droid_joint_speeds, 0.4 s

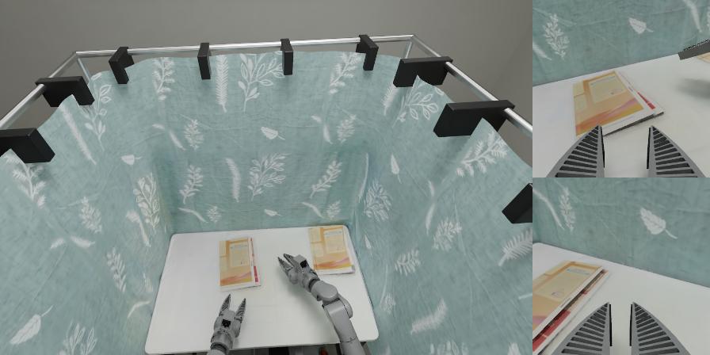R joints -74 -12 -11 -129 6 -60 15, 594 -45 93, 77 43 -47, 48 -88 -3, 24. L joints 120 17 0 -154 -1 40 -4, 421 173 79, 87 -19 -45, -28 -95 -13, 58. Camera -44 45 1291, 70 -3 -71, -6 -100 -2

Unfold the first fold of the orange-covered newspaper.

[0.40, 0.05, -0.20, 0.56, 0.00, 0.11, 0.08, 0.92, -0.22, 0.19, 0.15, 0.18, 0.14, 0.00, -0.01, 0.60]
